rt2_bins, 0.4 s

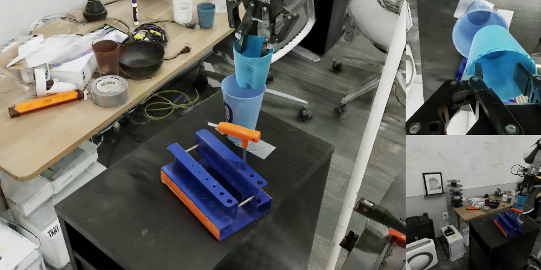R 517 -158 222, 1 22 -98, -99 -10 -3, 43. Camera 87 566 735, 46 -60 -65, -80 -60 0

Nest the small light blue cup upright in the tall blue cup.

0 128 128 127 128 128 127 64
